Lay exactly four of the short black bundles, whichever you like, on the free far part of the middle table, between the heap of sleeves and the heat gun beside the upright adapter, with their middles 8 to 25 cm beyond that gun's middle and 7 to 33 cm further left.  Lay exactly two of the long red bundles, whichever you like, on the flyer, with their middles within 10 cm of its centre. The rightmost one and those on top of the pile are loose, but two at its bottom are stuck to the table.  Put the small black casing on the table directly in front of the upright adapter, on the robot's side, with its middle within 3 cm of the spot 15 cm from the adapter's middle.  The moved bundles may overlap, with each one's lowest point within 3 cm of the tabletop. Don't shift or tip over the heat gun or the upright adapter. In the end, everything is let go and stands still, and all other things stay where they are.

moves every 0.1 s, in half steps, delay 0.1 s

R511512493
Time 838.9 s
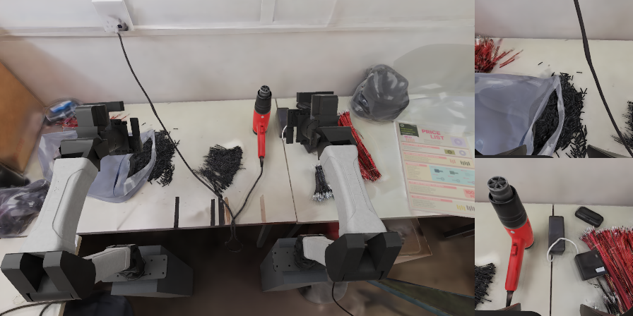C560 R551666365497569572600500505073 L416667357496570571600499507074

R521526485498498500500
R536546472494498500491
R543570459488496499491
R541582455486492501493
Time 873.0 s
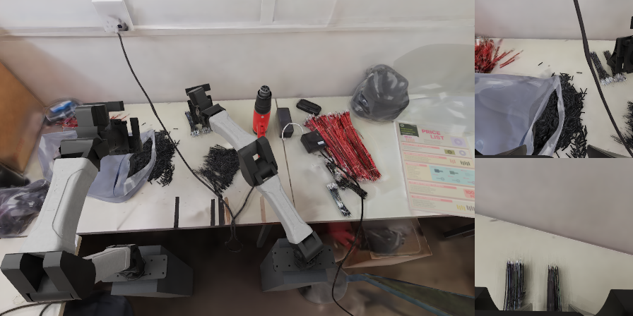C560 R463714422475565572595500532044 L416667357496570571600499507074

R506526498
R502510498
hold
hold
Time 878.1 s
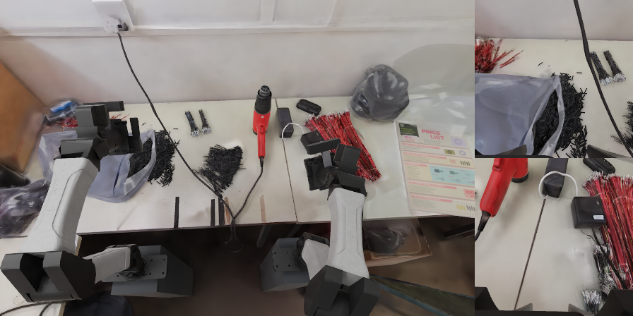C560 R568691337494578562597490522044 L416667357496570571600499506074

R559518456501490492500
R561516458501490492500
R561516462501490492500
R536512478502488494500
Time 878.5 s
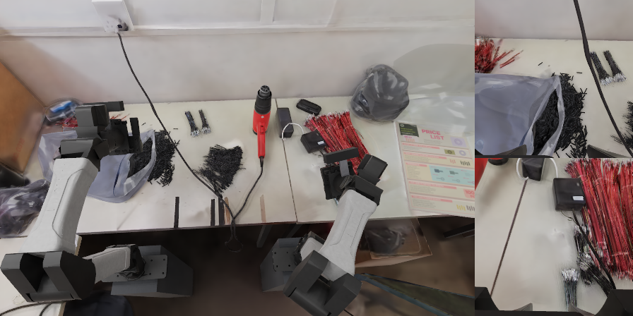C560 R581692330498579561597487520044 L416667357496570571600499506074

R531508484504488494500
R531508484506490494500
R537510482504492494500
R523504491504492494500
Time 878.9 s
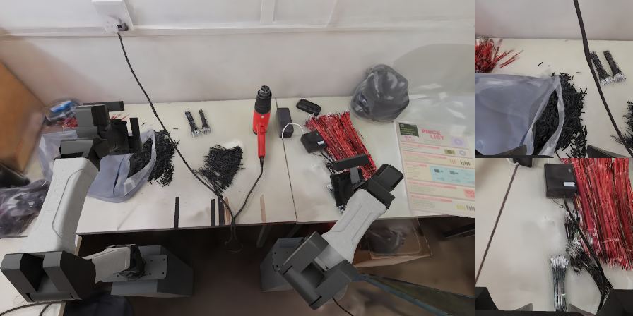C560 R588695325499580560597486520044 L416667357496570571600499506074

R516506495504490496500
R516506495506492496500
R516506493506494496500
R514504495506494496500
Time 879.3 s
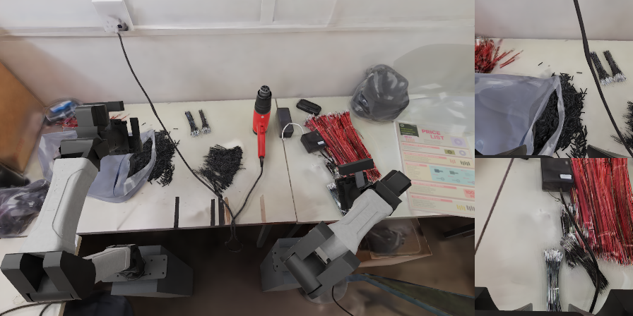C560 R592697324498580560597486522044 L416667357496570571600499506074

R512506497504496496500
R512506497504496496500
R512506497504496496500
R512506497506496496500
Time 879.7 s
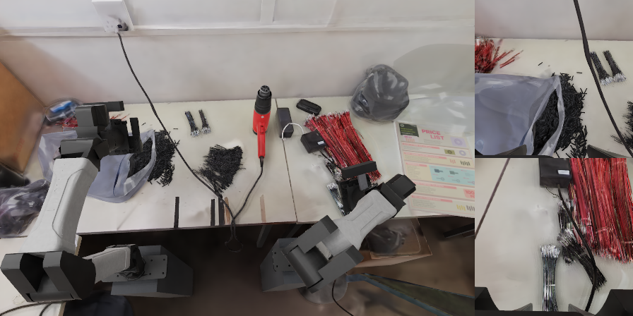C560 R594698322497580560596486523044 L416667357496570571600499506074

R508502501506496496500
R502500502504498496500
hold
hold
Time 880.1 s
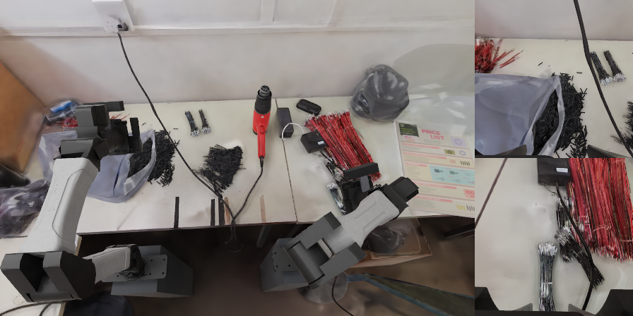C560 R595699322497580560596485523044 L416667357496570571600499506074

hold
hold
hold
R494500500
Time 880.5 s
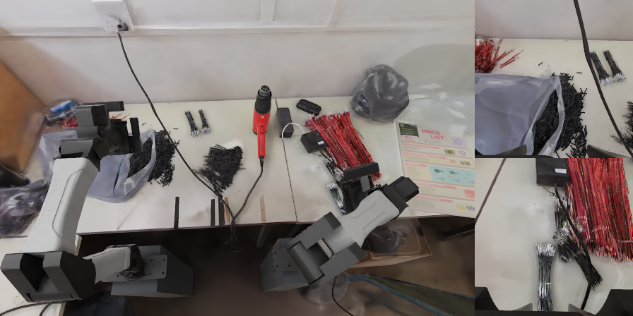C560 R596699322498579561596484523044 L416667357496570571600499506074

R494502500
R494506498
R494506498
R496504498
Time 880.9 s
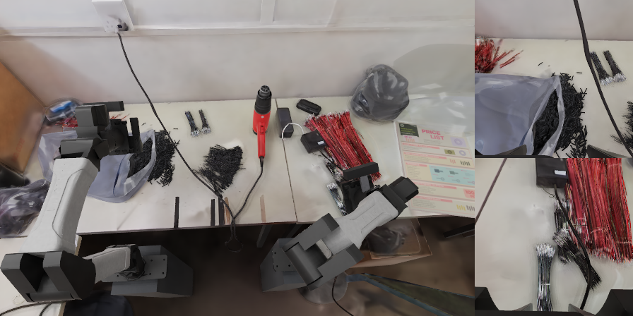C560 R596699322498579562596484523044 L416667357496570571600499506074

hold
hold
R495516512
R492530526
R486544531498500504500
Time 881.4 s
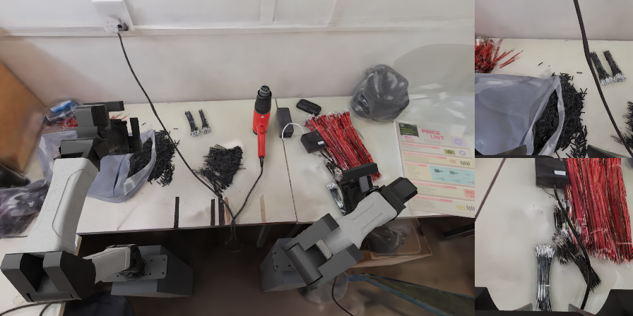C560 R596700324499578563595482524044 L416667357496570571600499506074

R484554529496502506500
R489544513491504507500
R490544503491506507500
R498544504494506504500
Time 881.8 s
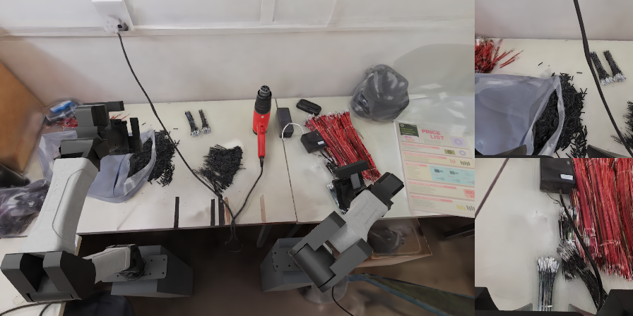C560 R594706329497577564595481526044 L416667357496570571600499506074

R496546504492506503500
R494536496492506505500
R498530494492506503500
R500528496494504504500
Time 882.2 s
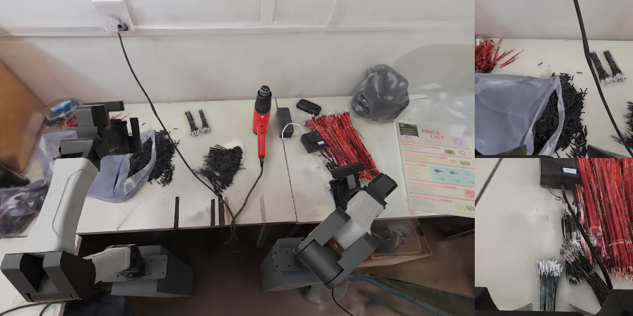C560 R593711331498577564595482525044 L416667357496570571600499506074

R500530496494504504500
R498530494494502504500
R498528496494502502500
R498528496494502502500
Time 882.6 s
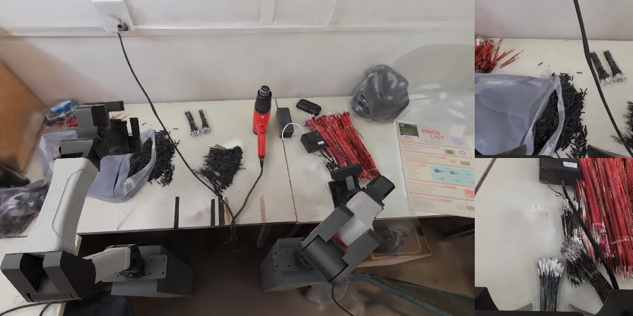C560 R593714331498577564595482525044 L416667357496570571600499506074

R498526496494502502500
R498520494494504502500
R500514494494504502500
R500510494494504502500
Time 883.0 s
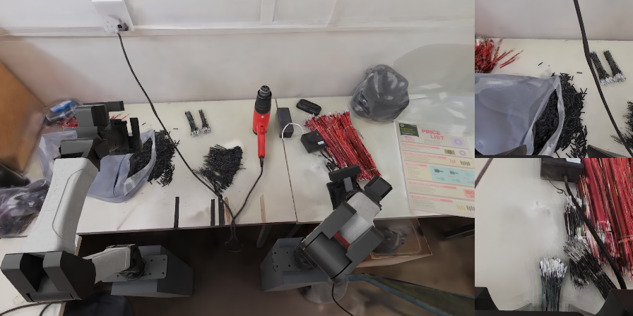C560 R593716331498577564595482525044 L416667357496570571600499506074

R502508494494502502500
R502508496494502502500
R502508496494502502500
R502506496
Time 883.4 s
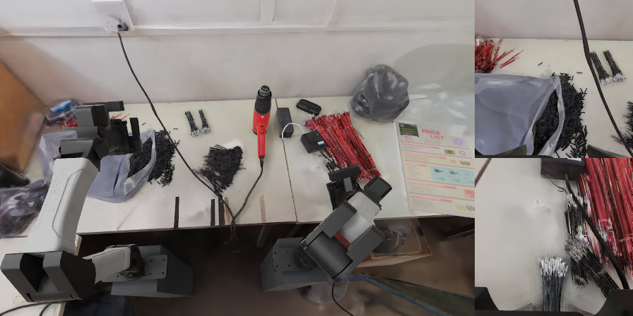C560 R593717331497578563595483525044 L416667357496570571600499506074

hold
hold
hold
hold
R502500500498500500460
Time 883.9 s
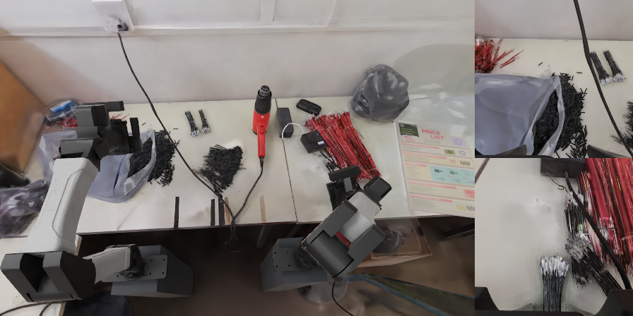C560 R593717330497578562596484524044 L416667357496570571600499506074

R502500500498500500460
R510498503500500496470
R516494503503500492486
R514494503503500492486
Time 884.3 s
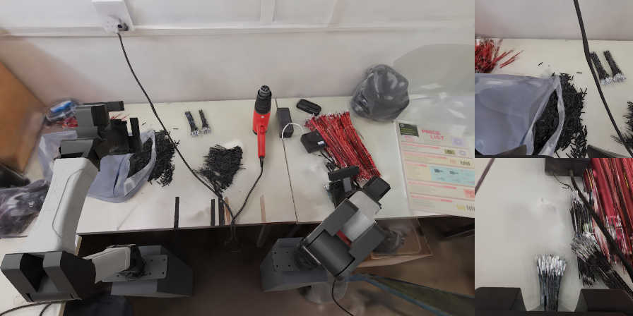C560 R591718330494579561596488525015 L416667357496570571600499506074

R514494503503500492486
R512478503503500492490
R504464500
R494442502
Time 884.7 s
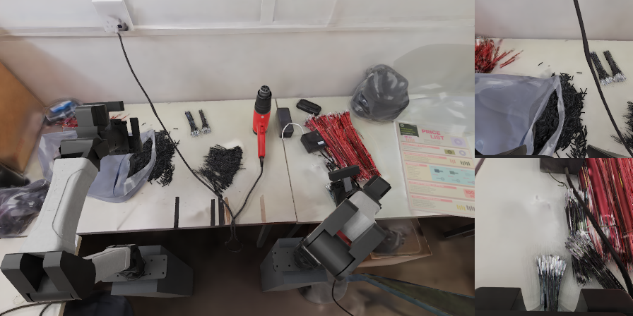C560 R593718329498580560596485524015 L416667357496570571600499506074

R495422510506498498490
R497410514510498497490
R493410514510498499490
R491436513510498501490
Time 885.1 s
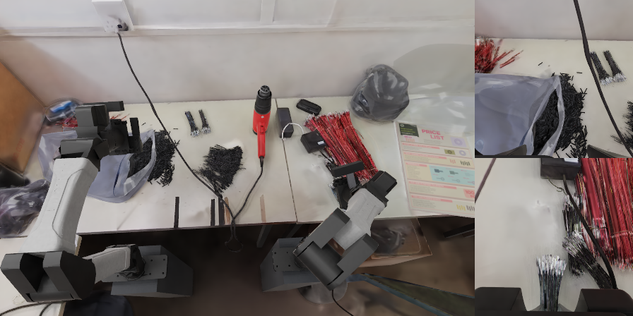C560 R592708328498581558596485524015 L416667357496570571600499506074

R493460514510498501490
R489480511508498503490
R487484509508498505490
R487484509508498505490
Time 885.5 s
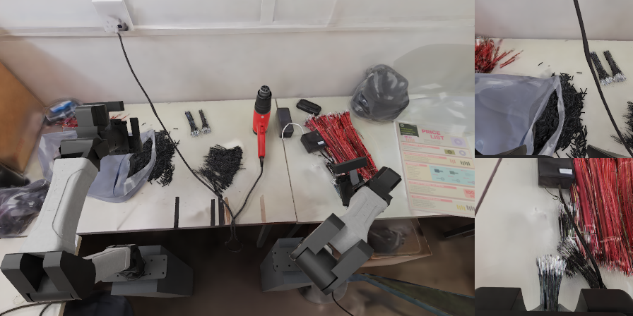C560 R593704329500581559596483524015 L416667357496570571600499506074

R487484507508498505490
R487484507508498505490
R491488509506498504490
R495492508
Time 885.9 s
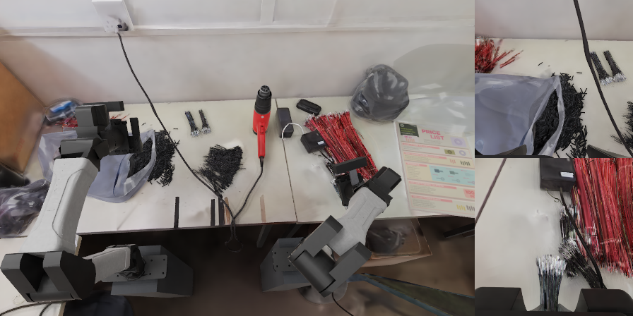C560 R592703329499580560596483524015 L416667357496570571600499506074

R496496506
hold
hold
hold
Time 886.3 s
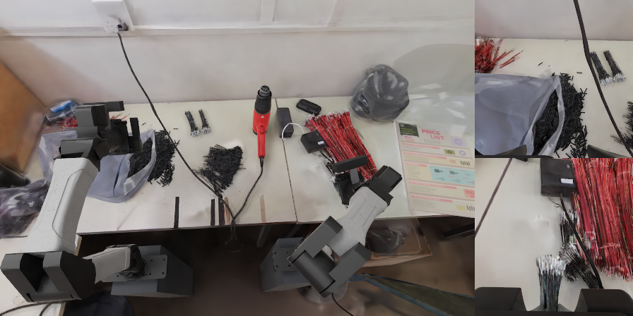C560 R592702330498579562596484524015 L416667357496570571600499506074

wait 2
R482498507500500502490
R463494514502498502490
R443490520502498504490
R433492520500500506490
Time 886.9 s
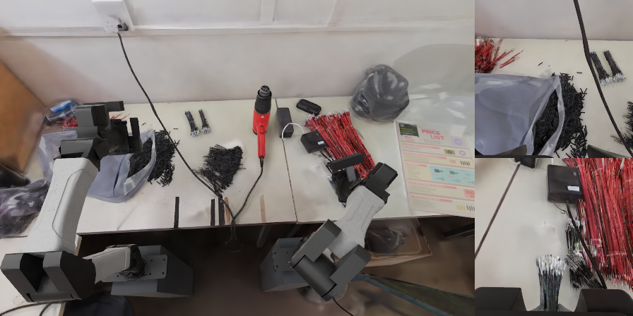C560 R587700333495578563595484527015 L416667357496570571600499506074

R427498519497502508490
R427502517497504508490
R427504515497506508490
R429508513495508510490
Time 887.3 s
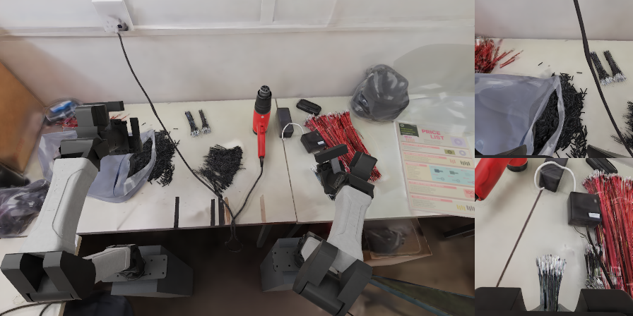C560 R574696339488575565593486534015 L416667357496570571600499506074

R429512511493508510490
R431512511493508510490
R433508516493508508490
R437504518496510506490
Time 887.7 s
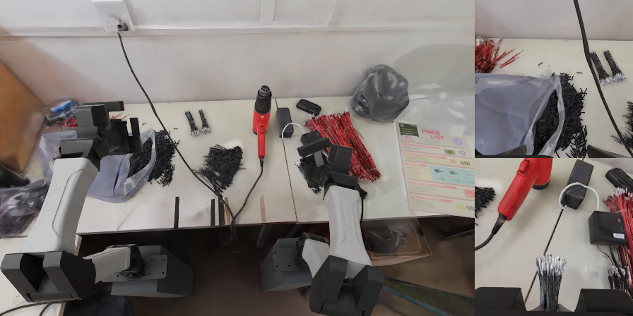C560 R560695343482575564592490538015 L416667357496570571600499506074

R438502524498510506490
R440496530500510506490
R439492536500508504490
R439490540502508504490
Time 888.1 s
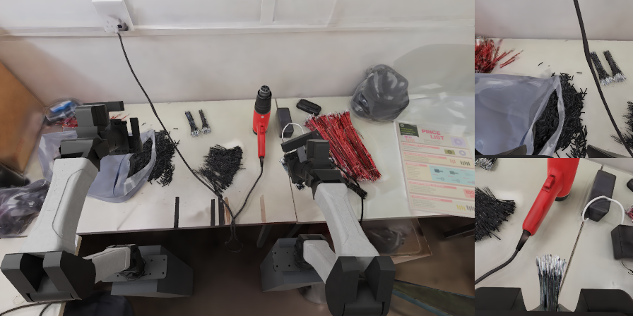C560 R546695347477575563591495540015 L416667357496570571600499506074

R439490542502508504490
R439492542502508504490
R439494546502508504490
R441496548502508502490
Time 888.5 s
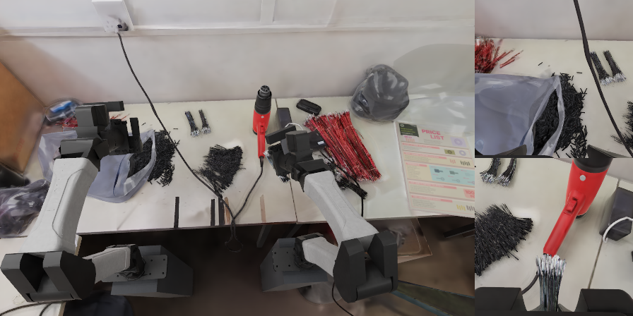C560 R533693353472573562590498543015 L416667357496570571600499506074

R441498550502508502490
R440498552502506502490
R442500554502506502490
R442502556502506500490
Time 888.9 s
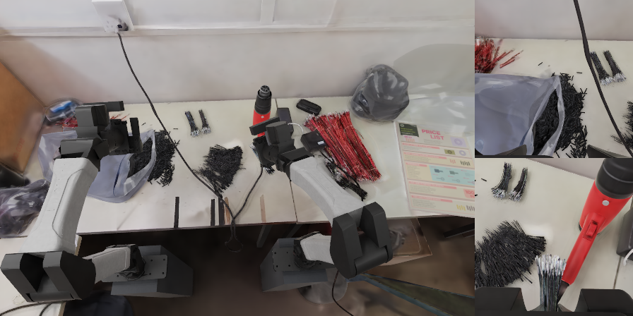C560 R521692361470572562590500544015 L416667357496570571600499506074

R444504558502506500490
R446508563502506500490
R448510565502508498490
R449512567502508498490
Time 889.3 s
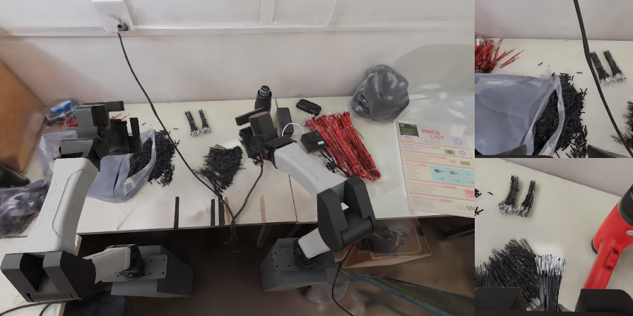C560 R510692370468572562590501545015 L416667357496570571600499506074

R451516569502508498490
R453516571502508498490
R455518573502508498490
R455518573502506498490
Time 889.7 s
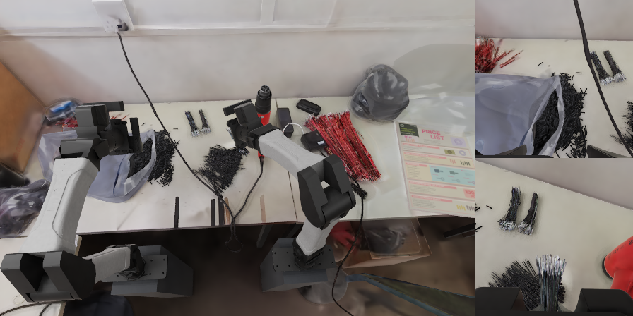C560 R500694380469572562590501544015 L416667357496570571600499506074

R457520571502508496490
R457522571502508496490
R459526569500508496490
R463528572500510496490
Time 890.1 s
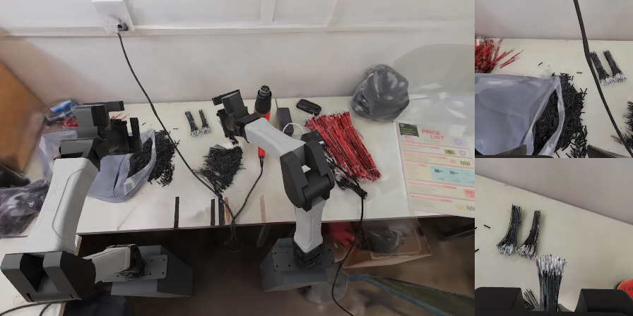C560 R491695392469570564591501542015 L416667357496570571600499506074

R467528574500512496490
R469528576502512496490
R469530578502514496490
R471532578502514496490
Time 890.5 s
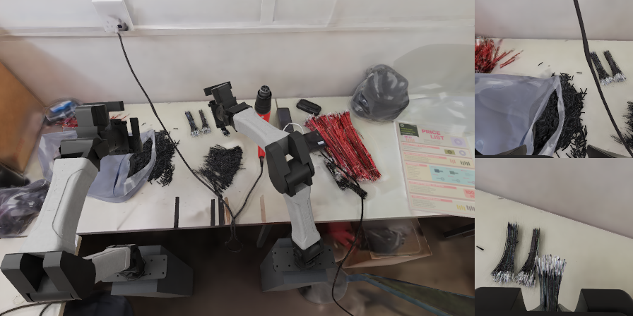C560 R483697405471570566592501539015 L416667357496570571600499506074

R475544577502514496490
R477554573502512496490
R486566559500510496490
R493572544498508496490
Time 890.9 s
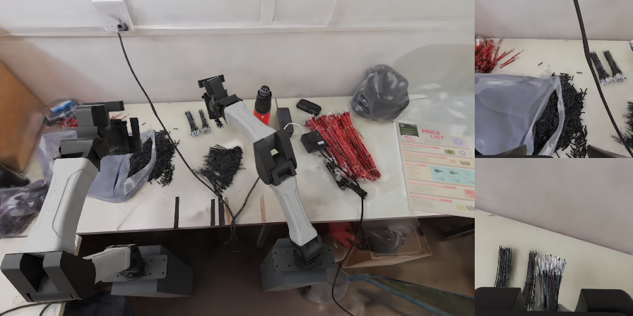C560 R477701417473568568594501535015 L416667357496570571600499506074

R500570532496508494490
R507552522496506494490
R509546519498506496490
R509542517498504496490
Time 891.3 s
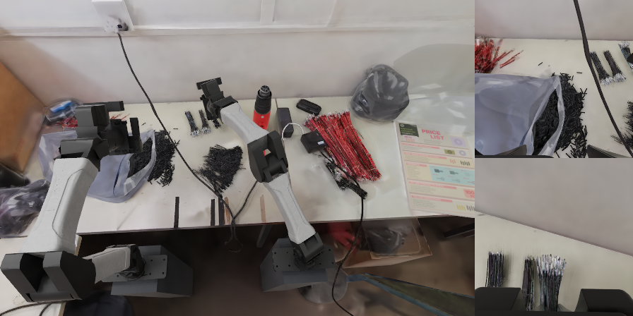C560 R475709421475569568594501534015 L416667357496570571600499506074

R509542519498504496490
R509546517498504496490
R511548511496504496490
R511548509496504496490
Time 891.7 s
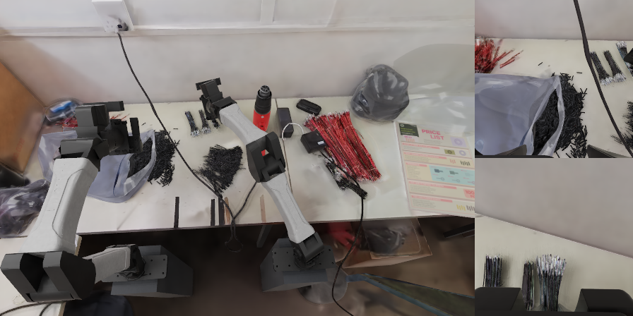C560 R473711423475569568594501534015 L416667357496570571600499506074

R509544511498504496490
R509542513498504496490
R509536511
R511532509498504496530
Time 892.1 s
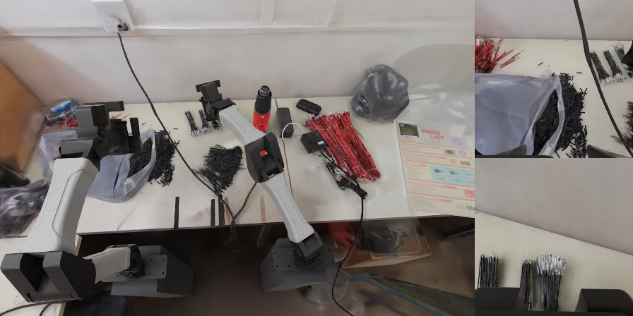C560 R473714424475569568594501534015 L416667357496570571600499506074

R514530505498504496530
R514528505498504496527
R514530505496504496505
R514530505496504496500
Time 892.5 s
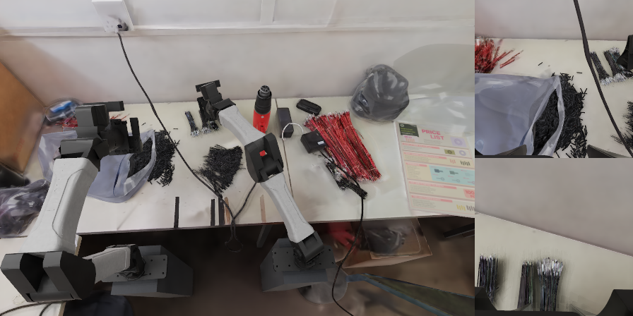C560 R473714424475569568594501534046 L416667357496570571600499506074

R512528503498504496500
R512522501
R510514499
R510516497
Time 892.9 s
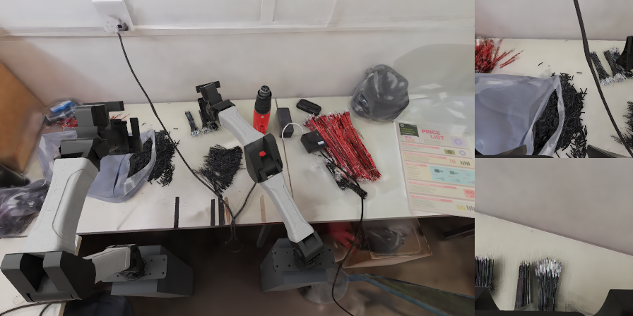C560 R473716425476569568594500533044 L416667357496570571600499506074

R508514497
R506506498
hold
R502496502
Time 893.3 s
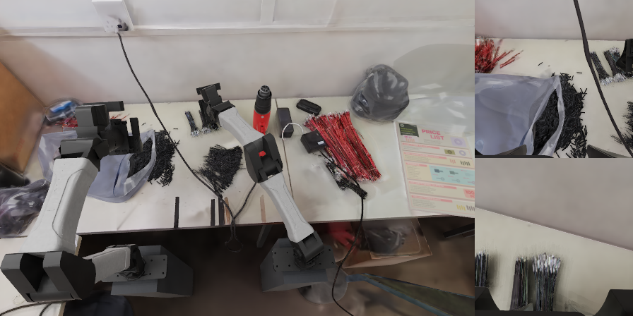C560 R474718424477570567594499533044 L416667357496570571600499506074

R502496502
R502496502
R502496500
R498496500
R498496498
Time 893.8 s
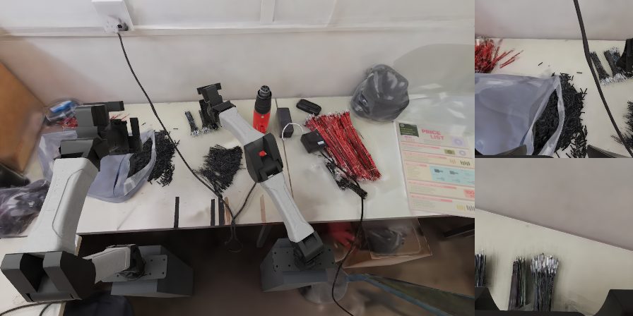C560 R474718425477570568595500532044 L416667357496570571600499506074

R498496498
R498496498
R498496498
R498496498
R498474498
R500454496504498500500
R498428498508498503500
R498404498512498505500
R501384492514498505500
R503374486516498505500
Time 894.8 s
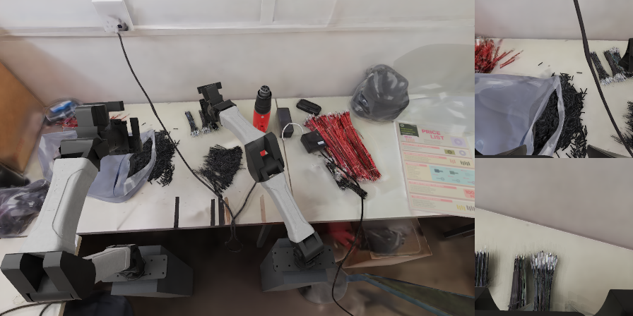C560 R475715423478571567595499532044 L416667357496570571600499506074

R512392465516498505500
R520418447514498505500
R529448430508498501500
R531462428
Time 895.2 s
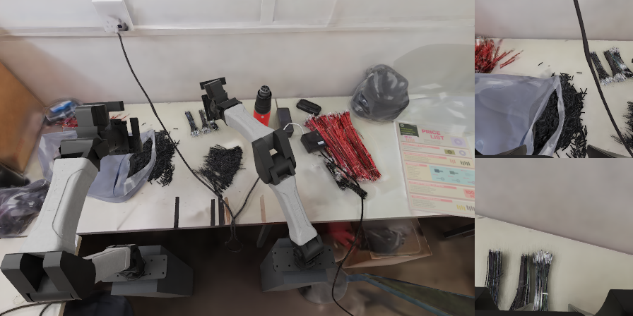C560 R479703417476566571595500532044 L416667357496570571600499506074

R531466428
R527462428
R525456429506496502500
R525454429506496502500
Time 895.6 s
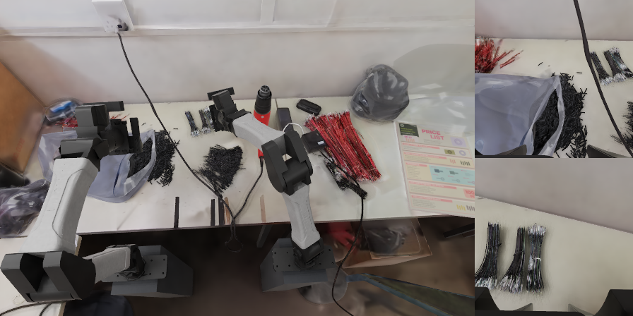C560 R488703404478568570595499531044 L416667357496570571600499506074

R526454434506496502500
R528456434506496502500
R530458436504494502500
R532460436504494502500
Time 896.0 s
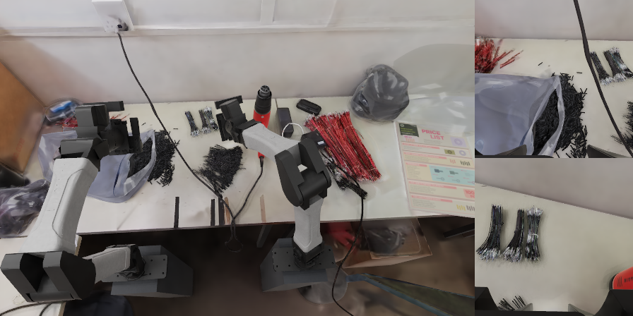C560 R495700391478568570595499531044 L416667357496570571600499506074

R534460440502492502500
R536462440502492502500
R538464440502490502500
R544468439500490502500
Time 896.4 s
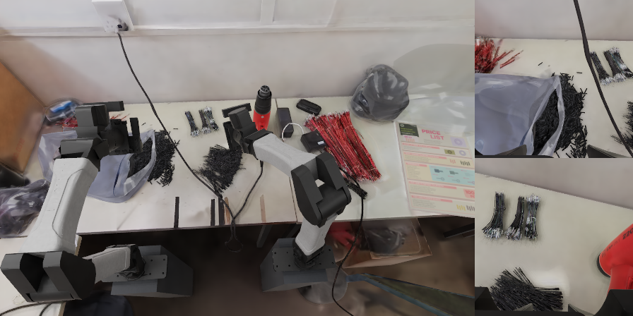C560 R502697380478569569595498532044 L416667357496570571600499506074

R548470443498490502500
R550472445498490502500
R553474451498492502500
R555476452496492502500
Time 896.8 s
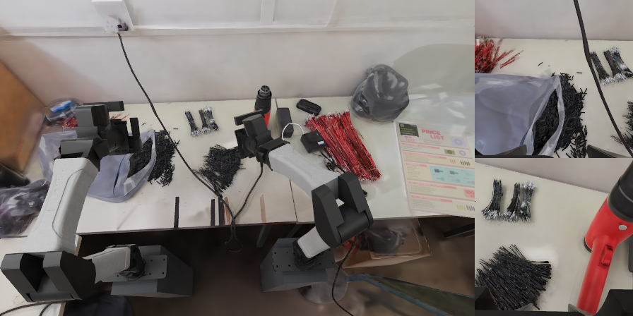C560 R512694369477571567594499533044 L416667357496570571600499506074

R557476456496492504500
R557476460498490504500
R559478464498490506500
R559480464498490506500
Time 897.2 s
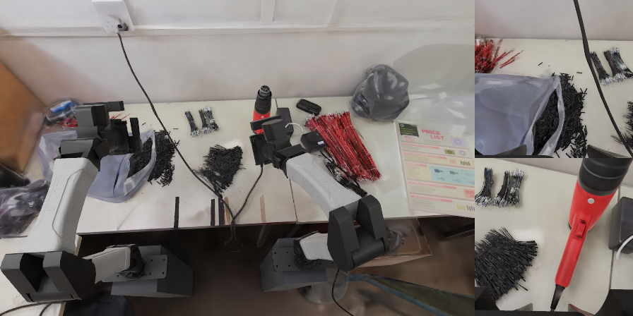C560 R524692361478573564595501532044 L416667357496570571600499506074

R560482466496492506500
R560482468498490506500
R562482474498490506500
R562484474498490506500
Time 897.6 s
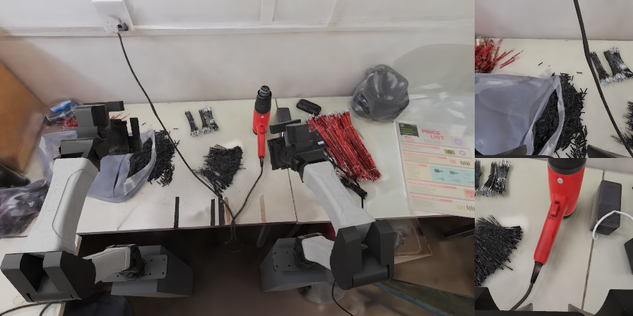C560 R538691355478576562596504529044 L416667357496570571600499506074

R562486478498490506500
R561484480500488506500
R563484482502488506500
R565478488504488506500
